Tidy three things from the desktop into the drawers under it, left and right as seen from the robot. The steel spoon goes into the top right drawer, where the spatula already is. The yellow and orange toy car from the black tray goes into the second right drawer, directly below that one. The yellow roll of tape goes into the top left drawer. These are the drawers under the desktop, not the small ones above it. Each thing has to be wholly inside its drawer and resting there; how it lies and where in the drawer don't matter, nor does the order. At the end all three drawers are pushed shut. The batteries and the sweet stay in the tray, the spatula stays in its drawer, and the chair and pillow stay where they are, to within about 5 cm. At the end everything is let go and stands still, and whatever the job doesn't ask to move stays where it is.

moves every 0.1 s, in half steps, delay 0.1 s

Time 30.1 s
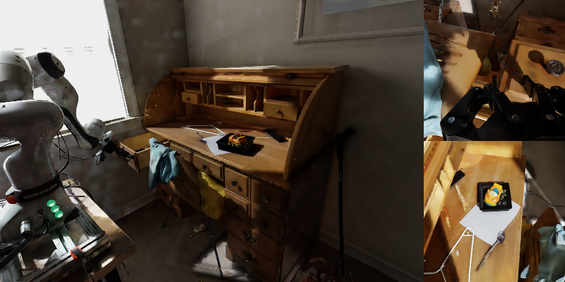C523 R366649547566569531436529571045e327511458

R591516635506486485500
R600516642508486483500
R602518644508486481500
R602518642508486481500
R598518640508484481500
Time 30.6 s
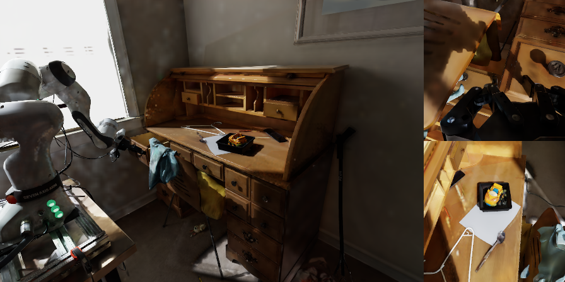C523 R384649563570563535436531571045e335522463

R594518641508484481500
R592518639508484481500
R587518637506484481500
R572518621504486483500
R553518603505488487500
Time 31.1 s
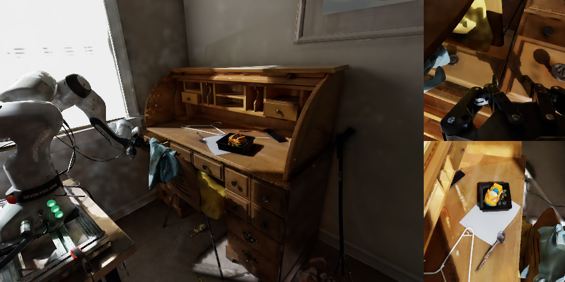C523 R403649580572556540436533569045e345536467

R533518585503490490500
R516516571501492492500
R505514560499494494500
R498512553499494494500
R491510543500494496500
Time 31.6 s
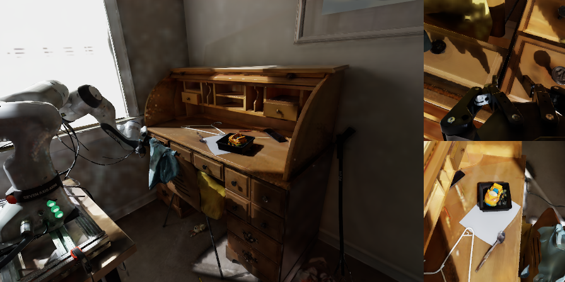C523 R409650587573554542436534569045e351544467

R486510536500496496500
R483508530
R481508526
R481508524
R482508522
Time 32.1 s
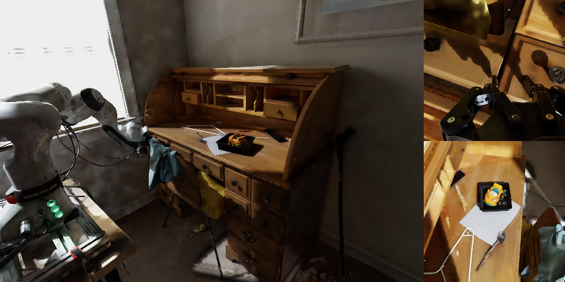C523 R410652588573554542436534569045e353549467

R483504524
R479496528
R479484530504494500500
R481476528504496500500
R488478519
